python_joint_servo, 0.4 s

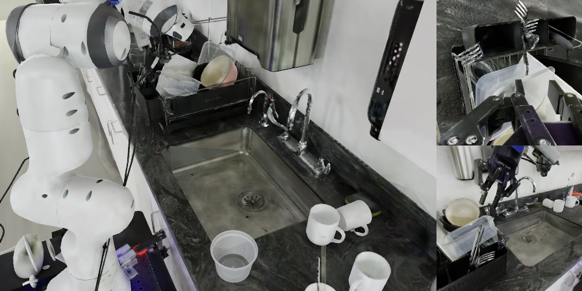R joints 52 7 0 -106 25 134 40, 381 574 299, -1 49 -87, 7 87 49, 30. Camera 34 -601 809, 36 72 -59, 90 -44 1
arm.servo_j([0.900, 0.115, 0.001, -1.857, 0.444, 2.334, 0.694])
arm.gripper.move(0.030)

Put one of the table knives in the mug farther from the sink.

arm.servo_j([0.938, 0.287, 0.014, -1.806, 0.467, 2.443, 0.681])
